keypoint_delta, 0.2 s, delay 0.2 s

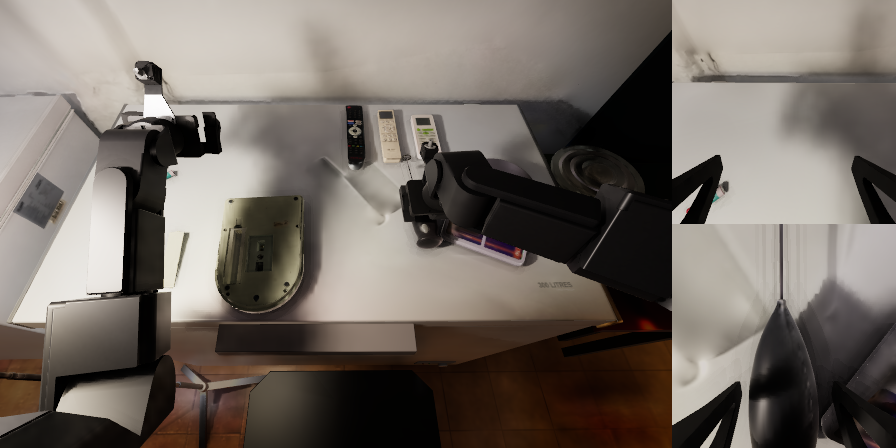R 177 507 319, -1 98 18, 100 0 7, 69. L -269 385 435, -1 50 86, 100 1 0, 99. Base. Camera 530, 0 86 51, 100 0 0

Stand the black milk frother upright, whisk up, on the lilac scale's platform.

R499500500537500503464500497 L500500500496501500505500500 B500500500
